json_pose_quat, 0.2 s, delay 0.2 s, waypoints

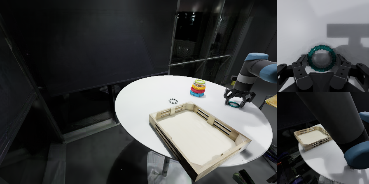R 489 -239 13, 0 0 -100, -82 -57 0, 64. Camera 292 558 430, 76 -43 -49, -50 -87 -2
{"arm": {"position": [0.489, -0.239, 0.013], "rotation": [0.002, 0.887, -0.462, 0.001], "gripper": 0.064}}

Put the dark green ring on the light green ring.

{"arm": {"position": [0.489, -0.239, 0.021], "rotation": [0.001, 0.888, -0.461, 0.000], "gripper": 0.021}}
